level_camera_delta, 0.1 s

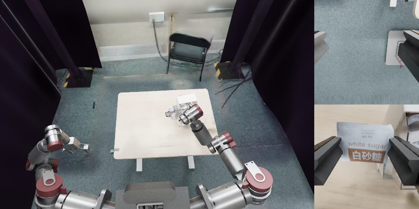R 87 1144 648, -8 80 59, 98 -4 20, 53. L -514 1178 380, 2 100 1, 100 -2 6, 82. Camera 1398, -2 85 52, 100 2 0

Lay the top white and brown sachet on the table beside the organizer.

R449518498503495502495 L500500500500500500500
